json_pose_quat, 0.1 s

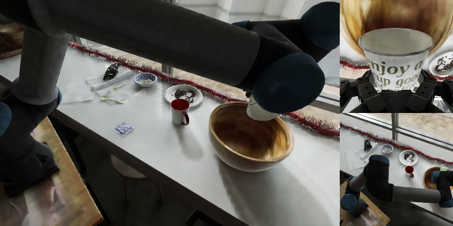R 672 -424 270, 42 24 -87, -50 87 0, 72. Camera 145 -541 589, 51 54 -67, 74 -67 2
{"arm": {"position": [0.672, -0.424, 0.270], "rotation": [0.243, -0.250, 0.935, 0.063], "gripper": 0.072}}

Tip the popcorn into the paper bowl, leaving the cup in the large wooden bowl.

{"arm": {"position": [0.673, -0.431, 0.147], "rotation": [0.173, -0.254, 0.950, 0.047]}}
